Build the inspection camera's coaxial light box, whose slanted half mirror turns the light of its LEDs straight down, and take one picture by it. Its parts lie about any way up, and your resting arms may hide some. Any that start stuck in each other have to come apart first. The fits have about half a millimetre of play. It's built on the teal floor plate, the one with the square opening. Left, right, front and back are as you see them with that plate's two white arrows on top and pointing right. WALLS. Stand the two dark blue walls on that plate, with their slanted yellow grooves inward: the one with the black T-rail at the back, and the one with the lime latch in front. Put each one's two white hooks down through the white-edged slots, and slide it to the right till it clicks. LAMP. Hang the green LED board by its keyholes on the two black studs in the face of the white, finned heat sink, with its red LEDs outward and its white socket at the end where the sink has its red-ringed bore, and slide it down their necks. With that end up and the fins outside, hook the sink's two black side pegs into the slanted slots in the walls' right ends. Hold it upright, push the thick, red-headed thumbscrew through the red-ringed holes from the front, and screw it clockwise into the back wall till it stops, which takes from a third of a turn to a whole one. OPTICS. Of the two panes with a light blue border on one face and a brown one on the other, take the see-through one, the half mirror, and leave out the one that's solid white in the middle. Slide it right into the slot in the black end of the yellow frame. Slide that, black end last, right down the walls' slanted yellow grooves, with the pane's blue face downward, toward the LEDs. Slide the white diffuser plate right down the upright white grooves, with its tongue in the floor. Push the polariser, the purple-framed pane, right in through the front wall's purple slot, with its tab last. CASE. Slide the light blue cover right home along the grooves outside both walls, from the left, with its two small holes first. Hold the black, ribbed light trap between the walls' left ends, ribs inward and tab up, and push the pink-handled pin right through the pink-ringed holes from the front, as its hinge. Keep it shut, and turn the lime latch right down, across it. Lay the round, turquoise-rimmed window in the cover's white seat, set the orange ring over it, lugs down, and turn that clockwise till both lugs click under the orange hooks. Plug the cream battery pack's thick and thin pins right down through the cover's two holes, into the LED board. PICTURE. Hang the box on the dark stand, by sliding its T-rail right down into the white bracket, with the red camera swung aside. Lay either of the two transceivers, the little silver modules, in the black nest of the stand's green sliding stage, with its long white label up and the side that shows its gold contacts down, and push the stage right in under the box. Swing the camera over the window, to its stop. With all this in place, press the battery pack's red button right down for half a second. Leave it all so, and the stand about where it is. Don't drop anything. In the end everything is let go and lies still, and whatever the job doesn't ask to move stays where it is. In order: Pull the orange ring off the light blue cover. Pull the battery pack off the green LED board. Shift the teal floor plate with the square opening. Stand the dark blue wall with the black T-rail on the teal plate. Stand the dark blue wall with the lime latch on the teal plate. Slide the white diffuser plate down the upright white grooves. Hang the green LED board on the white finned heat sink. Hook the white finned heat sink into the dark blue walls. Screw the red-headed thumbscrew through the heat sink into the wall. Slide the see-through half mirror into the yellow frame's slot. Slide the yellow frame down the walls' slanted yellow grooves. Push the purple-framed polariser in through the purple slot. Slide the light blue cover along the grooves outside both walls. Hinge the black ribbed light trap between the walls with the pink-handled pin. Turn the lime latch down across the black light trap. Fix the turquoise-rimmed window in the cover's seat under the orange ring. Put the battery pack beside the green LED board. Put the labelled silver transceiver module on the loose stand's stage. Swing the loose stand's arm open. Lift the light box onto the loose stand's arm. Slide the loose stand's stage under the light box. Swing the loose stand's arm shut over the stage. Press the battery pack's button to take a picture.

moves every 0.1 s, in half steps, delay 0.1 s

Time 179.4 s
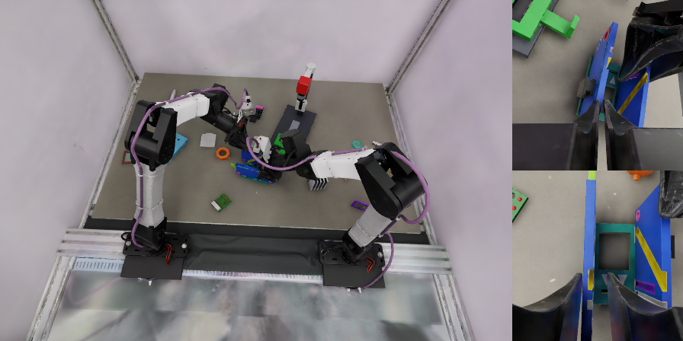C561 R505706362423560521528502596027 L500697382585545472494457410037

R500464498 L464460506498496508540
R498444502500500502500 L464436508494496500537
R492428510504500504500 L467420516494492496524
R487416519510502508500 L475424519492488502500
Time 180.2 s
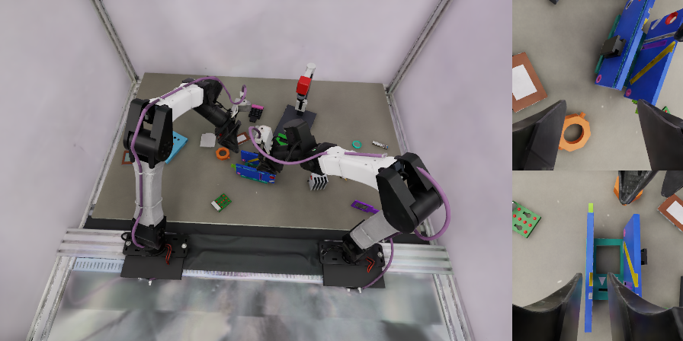C561 R504689363420554525527496596027 L486700387570568479516456412078

R488398533529504511500 L490442510486474507500
R489396531531506511500 L493440514488472507500
R491392528531506513500 L493440514488472507500
R493420524522506509500 L500440508490478498500
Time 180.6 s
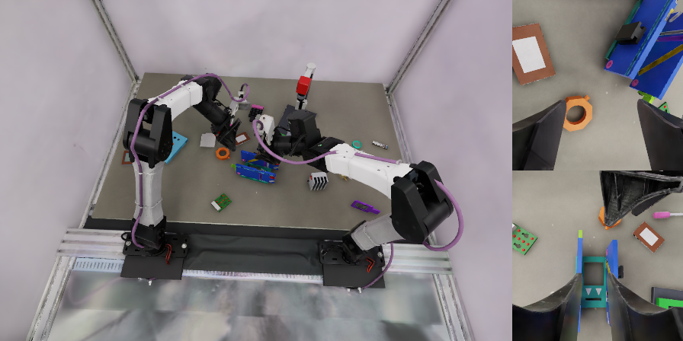C561 R502674366417544533529484595027 L482701390561577484533457416078

R495418522522506509500 L500440508490478498500
R497414520523506511500 L498442508490476498500
R499400520527506513500 L497442512492472502500
R499414518523506511500 L502440510494478496500
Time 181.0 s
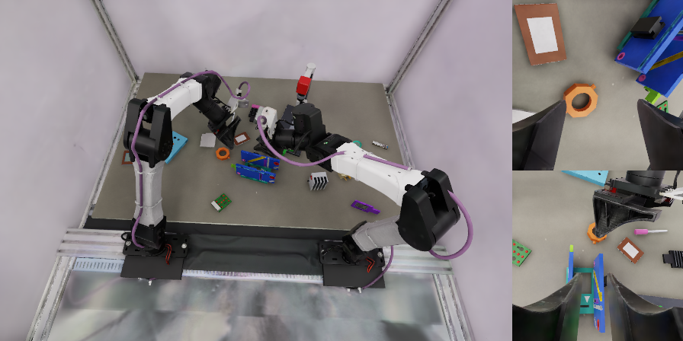C561 R502665367415539536530479593027 L479701392555582487543458420078

R501406516525506511500 L502440510494476496500
R503406514525508511500 L501440512494474496500
R505398512527508513500 L497440514494470500500
R503414512523508511500 L502442510496476494500
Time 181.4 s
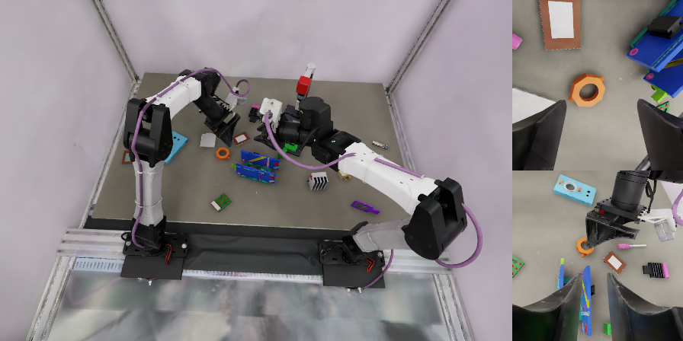C561 R502654368414530541532471590027 L475700394549587491554462425078

R506408508523508513500 L502446510496476496500
R508406506525508513500 L502450508496474496500
R512396503527508515500 L501450512498470498500
R508412506523508511500 L506448510498476494500
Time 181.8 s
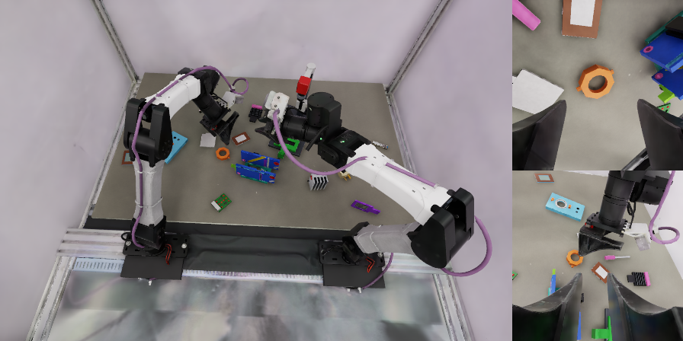C561 R504643367413522544535464586027 L472701395541591494564466431078

R504436510516506509500 L501458516500470498500
R501466512508506504500 L497466522502464500500
R499486516504506502500 L491476524502456506500
R499486516502506502500 L487482531506452508500
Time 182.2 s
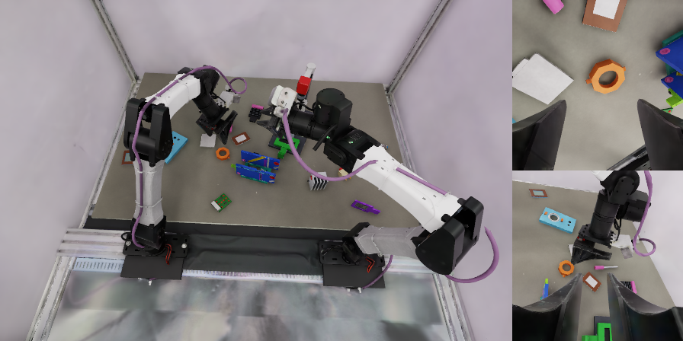C561 R504636366412516545536460584027 L468702397532595499576474440078

R499486516502506502500 L485488531506448508500
R499486514 L485494531508448508500
R496494510 L486492533510446508500
R498500506 L486492535514446505500
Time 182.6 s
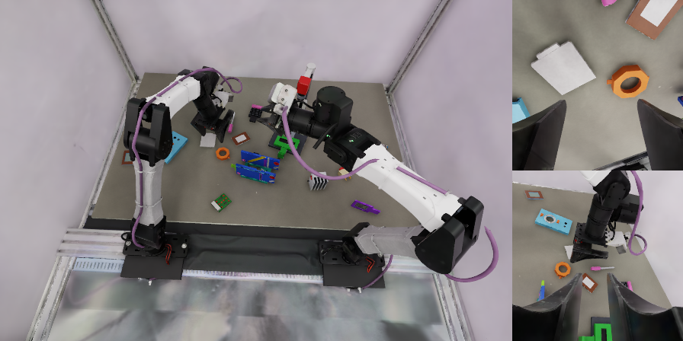C561 R504635367413515547538459583027 L462706400517598507589488457078

R498502504 L497482528512458497500
L499480528514462495500
L501474530516464493500
R498496500 L503476528516466493500
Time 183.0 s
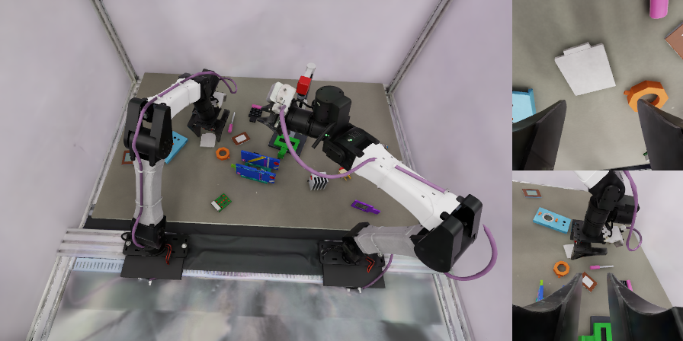C561 R504635368414516548538459583027 L458709403506599514596498472078

R498496500 L507474522512472489500
R498496500 L511470522512474489500
R498496500 L511470522513476487500
R500496500 L509474522514476489500
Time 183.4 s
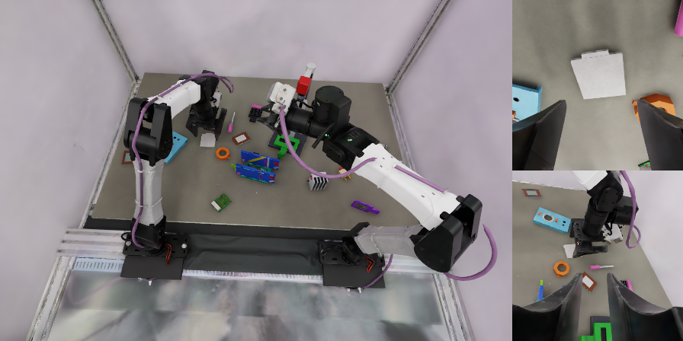C561 R504635368414516548538459583027 L456710404499599517598504482078

R500496498 L509474522514476489500
L509472522513476487500
L513470519511480485500
L517470515509486484500
